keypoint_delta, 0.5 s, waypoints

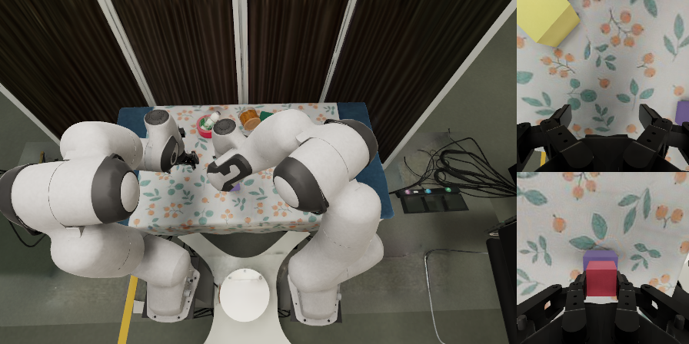R -98 1064 525, -1 100 -2, 20 -2 -98, 32. L -289 1032 543, 0 100 0, 98 0 19, 85. Camera 1144, 0 89 46, 100 -1 0

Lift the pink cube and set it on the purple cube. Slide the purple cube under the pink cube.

R496500498506499476493501539 L500500500504500501496500499
